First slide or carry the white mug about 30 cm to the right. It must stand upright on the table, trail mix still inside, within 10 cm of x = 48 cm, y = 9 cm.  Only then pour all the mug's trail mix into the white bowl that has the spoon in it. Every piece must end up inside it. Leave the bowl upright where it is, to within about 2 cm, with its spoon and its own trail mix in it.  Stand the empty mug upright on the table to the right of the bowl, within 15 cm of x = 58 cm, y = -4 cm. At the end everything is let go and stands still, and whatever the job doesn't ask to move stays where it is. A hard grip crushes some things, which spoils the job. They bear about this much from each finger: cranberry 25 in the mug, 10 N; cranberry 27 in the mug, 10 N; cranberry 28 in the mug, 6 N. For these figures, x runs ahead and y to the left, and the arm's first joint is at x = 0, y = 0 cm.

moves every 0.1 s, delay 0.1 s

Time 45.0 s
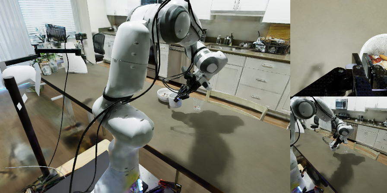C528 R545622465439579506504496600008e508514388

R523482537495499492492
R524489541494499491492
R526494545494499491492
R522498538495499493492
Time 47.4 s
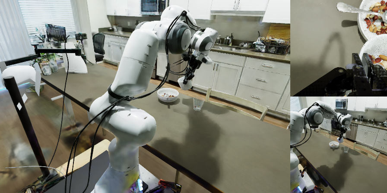C528 R564614501465594504503497600008e514527406

R503502504497500499492
R503500504
R502499503
R502498501
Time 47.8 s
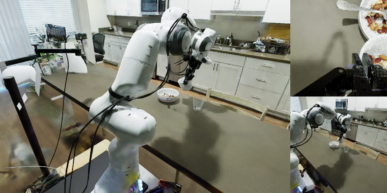C528 R564615502465594501503500600008e515528407

R501497499
R501498498
R500499498
hold
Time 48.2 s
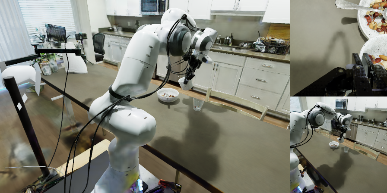C528 R565614502466594501503500600008e515529408

R498500499
R498500499
R498500499
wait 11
R499500501500500498492
R499502503500500496492
R498507508500500491492
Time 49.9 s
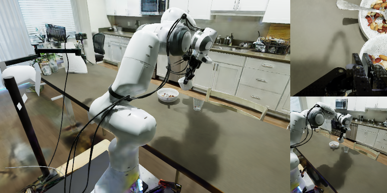C528 R564614502467594501503500600008e513528408

R497512511499500486492
R495517516499501481492
R492520519499501477492
R491521520499501474492
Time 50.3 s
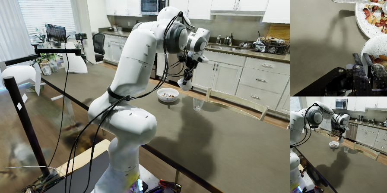C528 R563619507485599500502500600008e508526409

R490521519499501472492
R491519518499501471492
R492518516499501471492
R492515514500501472492
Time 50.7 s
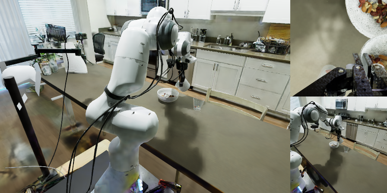C528 R560626513514599498502502600008e500524411

R493513513500501472492
R494510510500501472492
R494508509500501472492
R494507508501500472492
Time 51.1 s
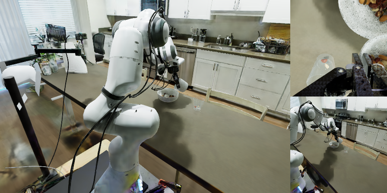C528 R557629515538592497503502600008e493524413

R495508508501500472492
R495508508501500473492
R496508508501499474492
R497507509500499476492
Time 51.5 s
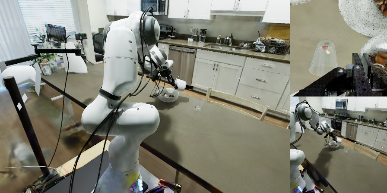C528 R555630515562579497504501600008e485525415

R499506509500499477492
R499503509500500477492
R500501509499500477492
R499499509499500478492
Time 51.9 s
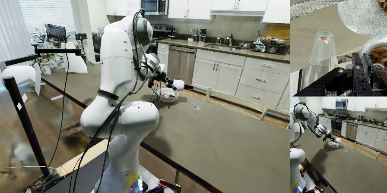C528 R553632515578563497503501600008e477528418

R498499509499500478492
R498498510499500477492
R498498511500500477492
R498498513500499479492
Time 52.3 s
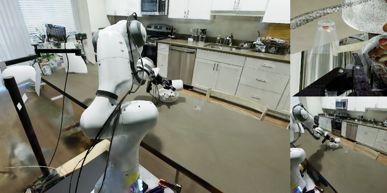C528 R552632513587550496504501600008e472531420

R499497515500499481492
R500497516500499484492
R501496516500499487492
R502496515500499490492
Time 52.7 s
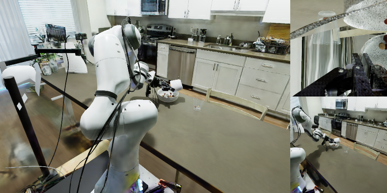C528 R551632514592538496504501600008e468535423

R502496514500499493492
R502496514500499494492
R501496513500499494492
R501497513500499495492
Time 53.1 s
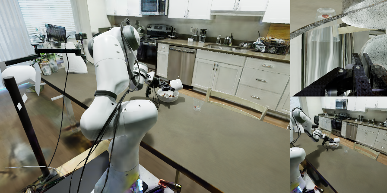C528 R551631515593536496504501600008e467537424

R500499511500499496492
R500501508500499497492
R500501505
hold
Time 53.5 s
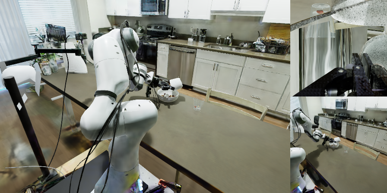C528 R551631517594533497503501600008e466538425

hold
R500499498
R500499498
R500499498
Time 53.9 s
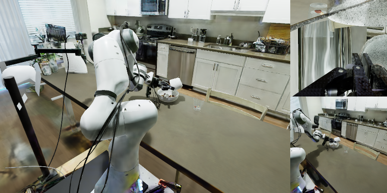C528 R551631518595532497503501600008e466539426

R500499498
R500499498
R500499498
R500499498
R500499498
R499499498
R499499498
R499500498
R500501497
R500501497
R500502498
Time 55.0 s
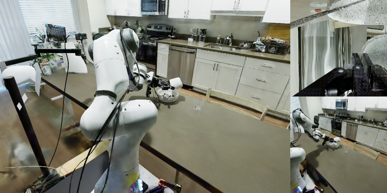C528 R551631517595532497503501600008e466539426

hold
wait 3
R499500501500500502492
R500500501501500504492
R502499501501500508492
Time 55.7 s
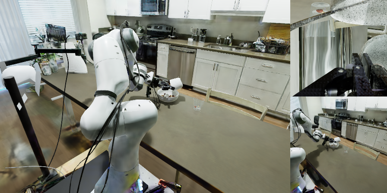C528 R551631517594533497503500600008e467538425

R504499500501500512492
R507498498500500518492
R508498497500501523492
R508497495500501527492
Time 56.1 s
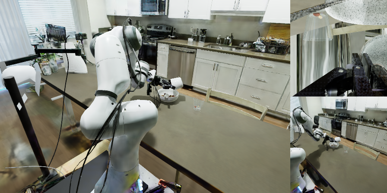C528 R553630518590544498502500600008e471534423

R507496494500501529492
R506494490500501531492
R504493487501501531492
R502490481501500531492
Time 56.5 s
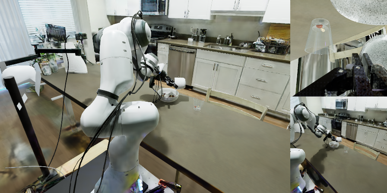C528 R557627516572570497504500600008e481526415

R501489477501500531492
R499487471501499531492
R499485468502499531492
R498485466503499531492
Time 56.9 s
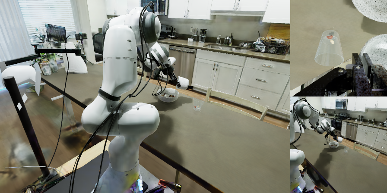C528 R559622509552586497504502600008e488519407

R498485465503500531492
R498490462503500531492
R498494460502500531492
R498500457502500531492
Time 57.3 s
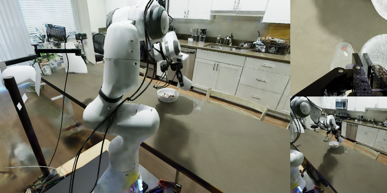C528 R561617495521598498503501600008e494513397

R499505455502500530492
R497506469502500522492
R497509470502500521492
R496511470502501523492
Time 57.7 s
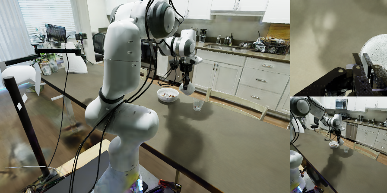C528 R563618484501600498503501600008e497512392

R495510475502501520492
R500511471503502522492
R502511468503502523492
R501510475503502520492
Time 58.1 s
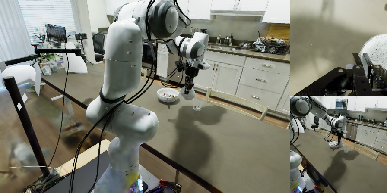C528 R562621473481598498502502600008e500511390

R505513474503502522492
R507517473503502524492
R507516482503502520492
R514521483503502522492
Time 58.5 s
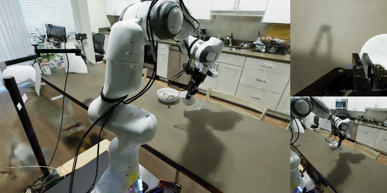C528 R562624460460591499502502600008e506513390

R517524484503502524492
R519529486502502526492
R523535487502503525492
R521529497502502518492
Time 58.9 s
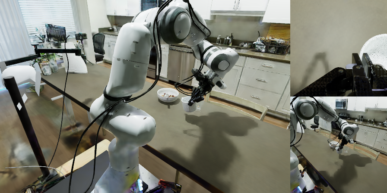C528 R565630451440580500502502600008e514519393

R519531503502502515492
R515528507502502512492
R512522510502502510492
R511522510502502508492
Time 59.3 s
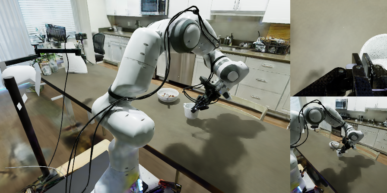C528 R567637448433575500502502600008e522525397

R510521510502502507492
R508520511502502506492
R507515511502503505492
R507514511502503504492
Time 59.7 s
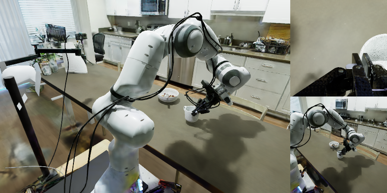C528 R568641448431573499501502600008e525529399

R506513511502503503492
R506514511502503503492
R506513511502503503492
R507514512502503503492
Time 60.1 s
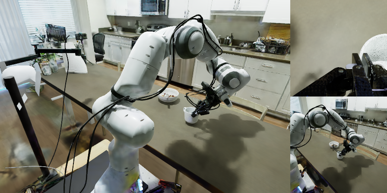C528 R568643448431572499501502600008e526530400

R507514512503503502492
R507513512503503502492
R508513511502504502492
R508512511502504502492
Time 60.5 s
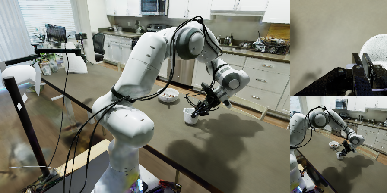C528 R567644448430571499500502600008e526531400

R508511512502504502492
R508510512502504502492
R508509512502504501492
R508509512502504501492
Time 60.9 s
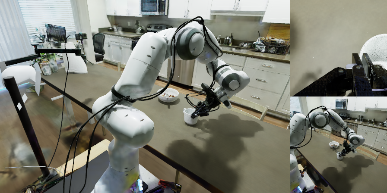C528 R568645449430571500501502600008e527532400

R507509509502503501492
R506507506
R504504503
R501503500
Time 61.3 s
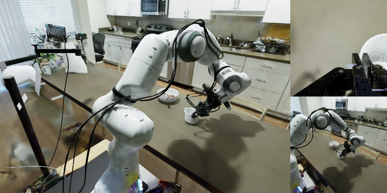C528 R570646451429571503504499600008e528534401

R499503499
R498502498
R498502498
R498502498
R498502498
R498502498
R498502498
R498502498
R498502498499500500536
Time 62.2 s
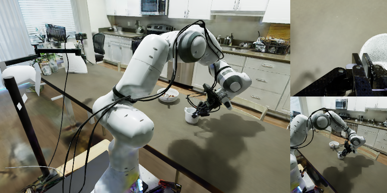C528 R570646451429571503504499600009e529534401

R498501498499500500536
R498501498499500500535
R499498499499500500526
R501491500500500499517
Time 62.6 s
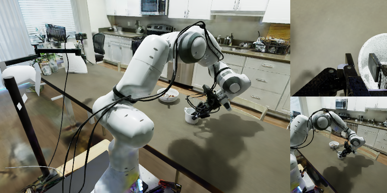C528 R569648451429570502504500600036e529535402

R503486500500500499509
R506474500
R508463500
R514448499500500500508
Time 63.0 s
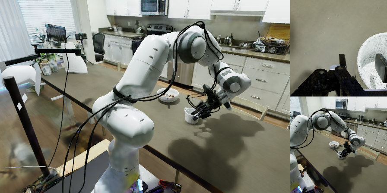C528 R570646451429570502503500600044e529534401

R520438498500500500508
R525434496499500499516
R528435494499500499509
R524449493498500499508
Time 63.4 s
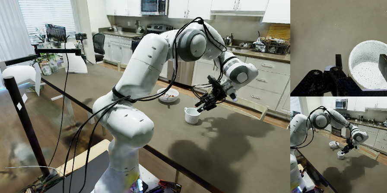C528 R577627452429570504504498600062e529532399

R519462494
R512478494
R506488495
R504494495
